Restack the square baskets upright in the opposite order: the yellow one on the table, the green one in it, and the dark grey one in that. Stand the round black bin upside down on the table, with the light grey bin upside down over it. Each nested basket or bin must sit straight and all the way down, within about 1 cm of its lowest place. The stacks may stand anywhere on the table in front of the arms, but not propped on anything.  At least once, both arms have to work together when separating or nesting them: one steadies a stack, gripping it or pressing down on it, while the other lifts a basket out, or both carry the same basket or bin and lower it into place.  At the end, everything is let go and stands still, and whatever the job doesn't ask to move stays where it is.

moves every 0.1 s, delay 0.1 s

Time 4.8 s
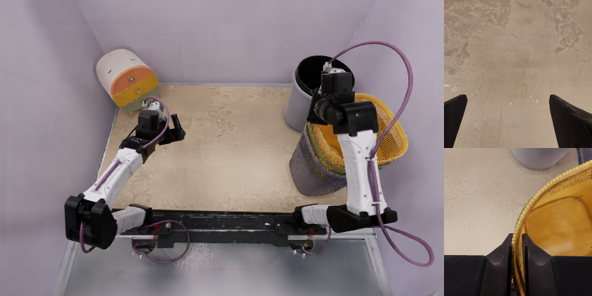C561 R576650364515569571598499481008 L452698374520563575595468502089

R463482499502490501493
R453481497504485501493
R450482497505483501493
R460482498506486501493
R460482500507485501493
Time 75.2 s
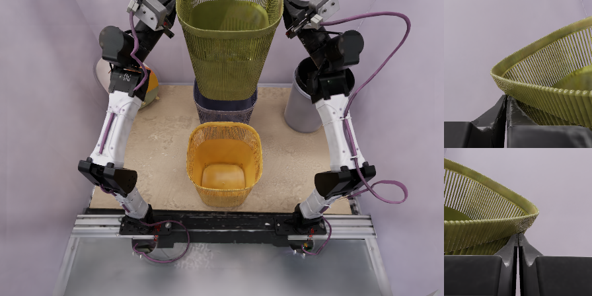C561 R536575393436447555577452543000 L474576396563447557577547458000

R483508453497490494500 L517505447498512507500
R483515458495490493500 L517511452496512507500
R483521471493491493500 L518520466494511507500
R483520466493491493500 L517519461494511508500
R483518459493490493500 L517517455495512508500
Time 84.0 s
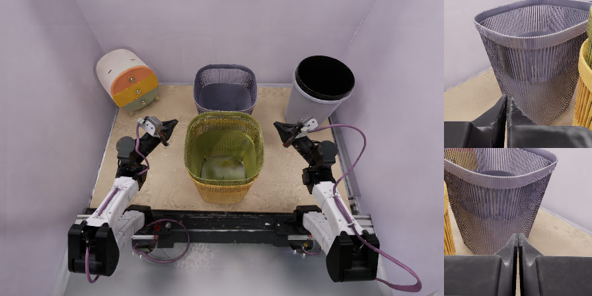C561 R552670372439486578579488560000 L459671374562485577579514440000

R518498519508507503500 L482497521508493497500
R518499519507507502500 L482499521507493497500
R519503518504507502500 L483500520505493497500
R518501515504507502500 L483497516505493498500
R517498512504507502500 L484493513505494498500
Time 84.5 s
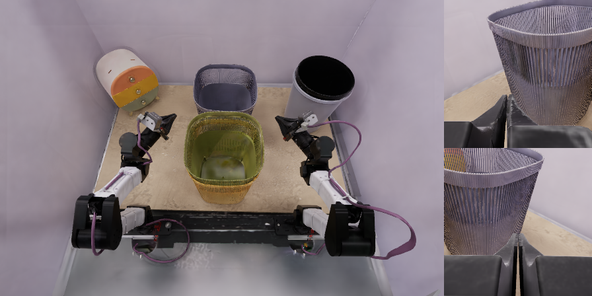C561 R554671378441481578581486558000 L457673381560482578580515442000

R514497509504506502500 L485491510505494498500
R515497509503506502500 L485492510504494498500
R515497510503506502500 L485493510503494498500
R516499511502506502500 L485495512503494498500
R516499512502506502500 L484496513503494498500
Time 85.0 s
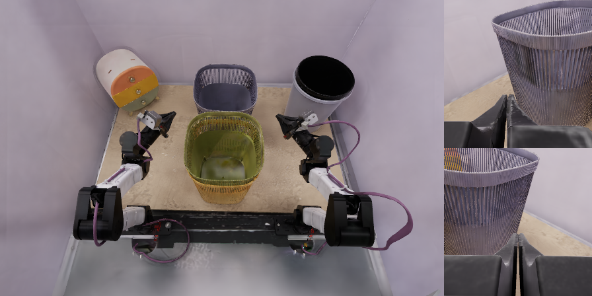C561 R555672381441479578581485557000 L456673384560479578580517443000

R515496510503506502500 L485497511502494498500
R514493508503506502500 L486496508502494498500
R513491506503506502500 L487493505502494498500
R513491505503506502500 L487493504502494498500
R513493505502506502500 L487494504502494498500
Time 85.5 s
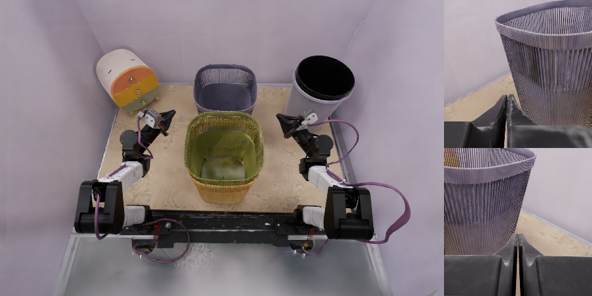C561 R556673382441479578581485557000 L455673385559479578581517443000

R513494505502506502500 L487494504502494498500
R511495504501505501500 L488495504501495498500
R509496504501504501500 L491497504501496498500
R506498503500503501500 L494498503500497498500
R503500502 L497499501
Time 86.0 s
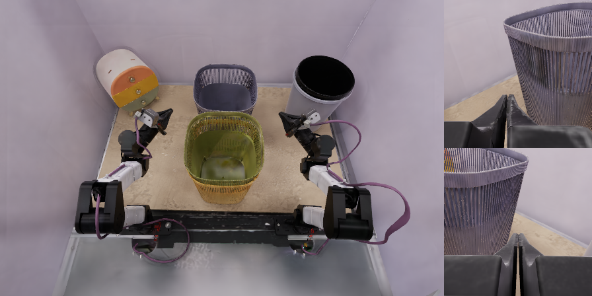C561 R558671383444477580583485554000 L453672386556477580583516447000

hold
hold
hold
hold
hold
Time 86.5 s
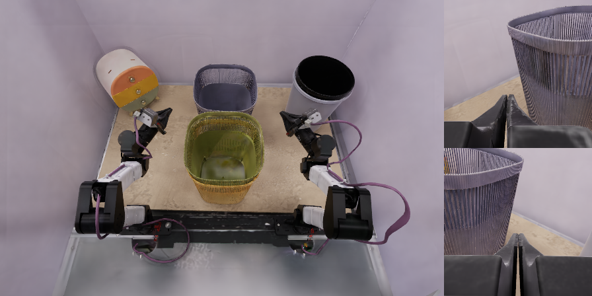C561 R559671383446477581584485552000 L452672387555476580584516447000

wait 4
R498501503 L502502503
R496502507 L504502507
R491502516501499499500 L509502516501501501500
R485501524 L512499523
R480499532503498499500 L517495531504502501500
R478495536505499498500 L522494534505503502500
R485492526506500498500 L517492525505502502500
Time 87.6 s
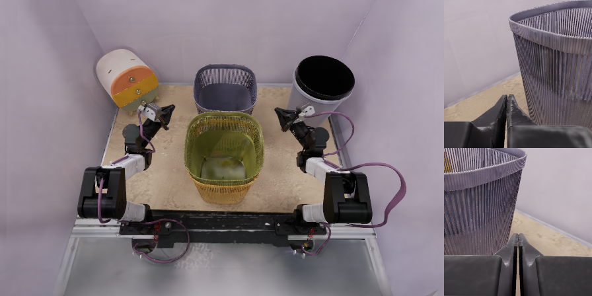C561 R553674393443479580582488555000 L455675396556478580583514446000

R485492527507500498500 L517493525505502502500
R484492529507499498500 L518493526506502502500
R486492525507499498500 L517493522505502502500
R483495526506499498500 L519497525504502502500
R481495526506499498500 L520496525504502502500
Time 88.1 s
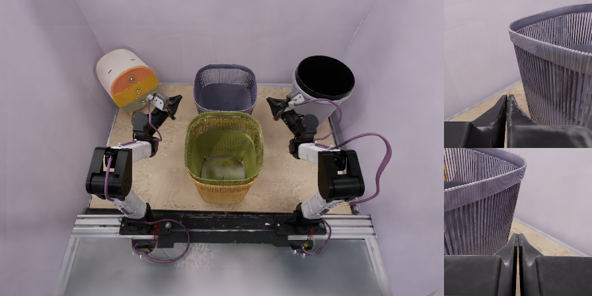C561 R548675404442478578581486557000 L460675406558477578581516444000

R475492528506498498500 L526494527505502502500
R472495526505498498500 L529497526504503502500
R473497516504498497500 L530498515503503503500
R474497510503498497500 L529497509503503503500
R476499505502498497500 L528497504502503503500
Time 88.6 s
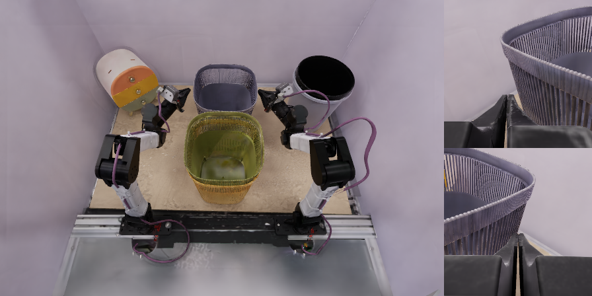C561 R538673413438475575579483559000 L469674415562474574579519441000

R477500503501498497500 L527499502501503503500
R481501502500498497500 L523501502499502503500
R480500500500497497500 L520500502499502503500
R481494498500496497500 L520494500499503503500
R481488496501495497500 L521488498499504503500
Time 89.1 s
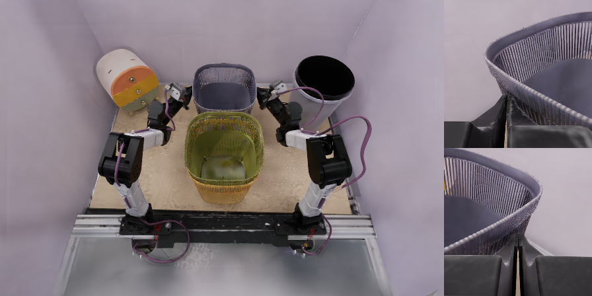C561 R535672416440476576580481557000 L473672417561474575579520443000

R482477494501494498500 L521477495500505502500
R482465491502494498500 L520466491501506502500
R482449487505493498500 L520449486504507502500
R483433481507493498500 L520433481507508502500
R483417476511492499500 L520417475511509502500
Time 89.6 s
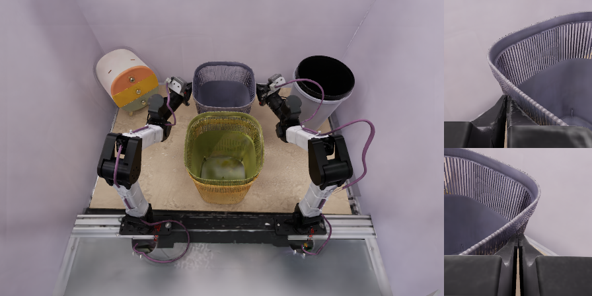C561 R535668418441481578581483557000 L473668419559480578581518444000

R482428476512491499500 L521428476511509501500
R482425473513491499500 L521427473512510502500
R482426472514491498500 L521428472512510502500
R482420471514491497500 L521422471513510503500
R482430471514490498500 L521432471513510503500
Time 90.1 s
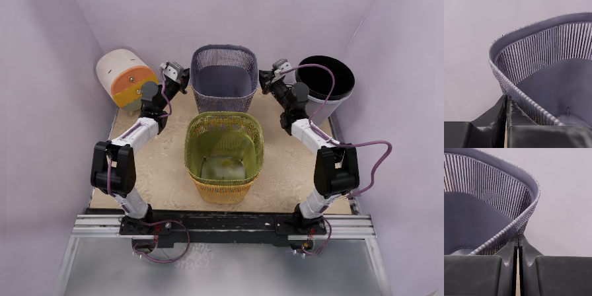C561 R535648417441476577581480556000 L473648418559474577581522445000

R482423468517490498500 L521425467516511503500
R482422466518490497500 L521423465517511503500
R482437470516491497500 L521438469514510503500
R482429467518491497500 L521431466516510503500
R482425464519491497500 L520426463517510504500
